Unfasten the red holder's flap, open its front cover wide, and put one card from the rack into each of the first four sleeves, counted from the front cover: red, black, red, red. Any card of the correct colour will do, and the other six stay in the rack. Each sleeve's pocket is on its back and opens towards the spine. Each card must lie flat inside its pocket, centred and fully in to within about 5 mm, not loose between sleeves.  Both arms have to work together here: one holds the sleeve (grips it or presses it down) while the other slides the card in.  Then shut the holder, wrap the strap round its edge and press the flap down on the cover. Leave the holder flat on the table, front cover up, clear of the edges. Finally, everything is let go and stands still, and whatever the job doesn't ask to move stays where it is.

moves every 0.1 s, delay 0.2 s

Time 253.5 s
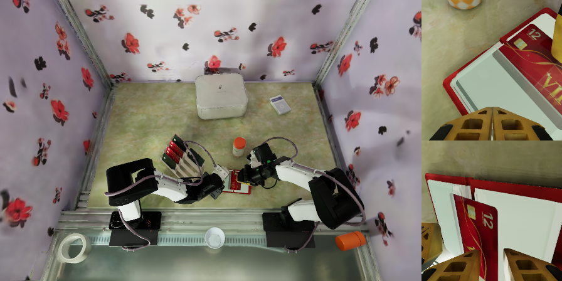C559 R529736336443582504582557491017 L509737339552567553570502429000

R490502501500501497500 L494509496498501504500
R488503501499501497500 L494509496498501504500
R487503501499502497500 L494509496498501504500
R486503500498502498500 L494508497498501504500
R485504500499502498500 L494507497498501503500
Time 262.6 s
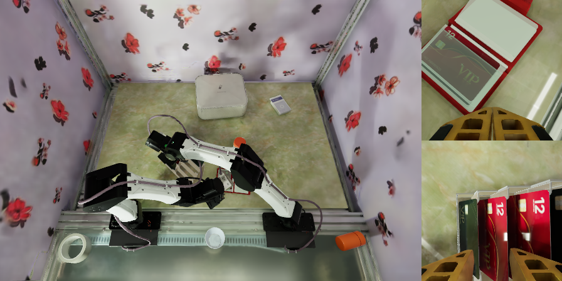C559 R455721361480590538569485571028 L509729323553578534552501415000

R503494509505501498500
R503494509504501498500
R502494509504500498500
R502495507503500498500
R503498504
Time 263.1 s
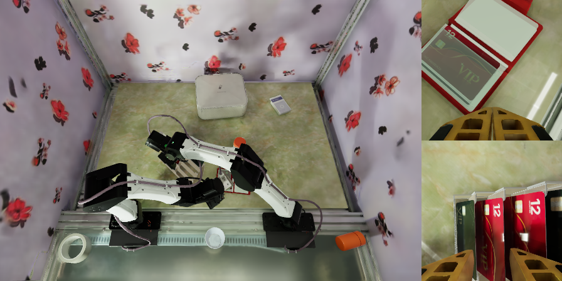C559 R455720362480589541569483571028 L508729323553578533552501415000

R504501502
R503503500
R502502499
hold
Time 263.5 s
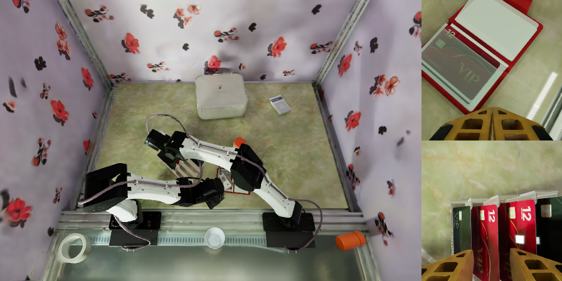C559 R456720363482589542568480570028 L508729323552578533552501415000

hold
hold
hold
R499503500
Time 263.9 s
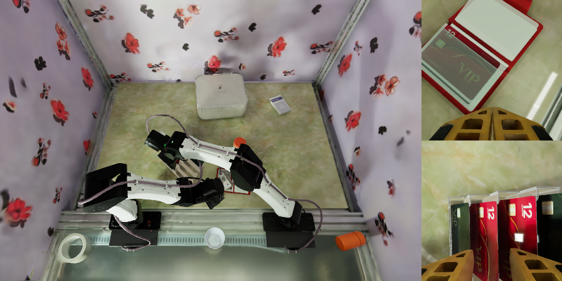C559 R456720363483589542568480570028 L508729323552578533552501415000

R500506500499500499500
R500509500
R500512500
R500512499499500498500
R500511499
R500512499
R501513499498500498500
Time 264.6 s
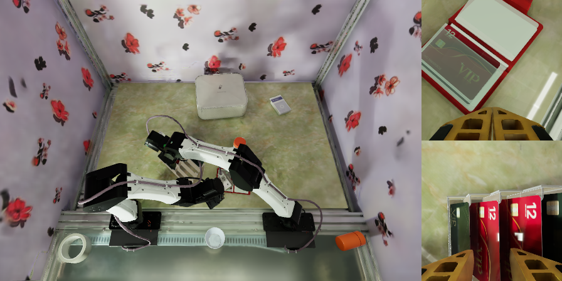C559 R456721363483589542568480571028 L508729323552578533552501415000

R501513499
R501513499
R502512498
R501509498
